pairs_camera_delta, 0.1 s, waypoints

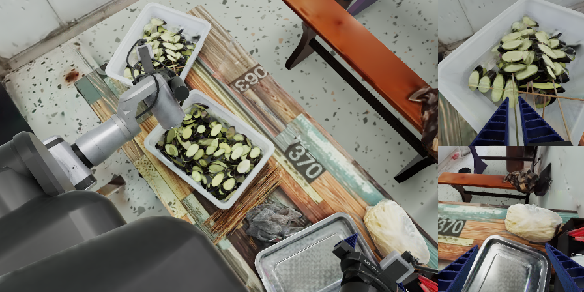R 362 246 721, 55 -38 75, 74 64 -21, 103. L -204 -224 973, -24 -47 85, 95 -30 11, 17. Camera 930, 0 -34 -94

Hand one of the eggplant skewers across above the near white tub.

L: position x=+0 y=+0 z=+0 rotation rx=-0.1 ry=+0.2 rz=-0.1 grip=-16
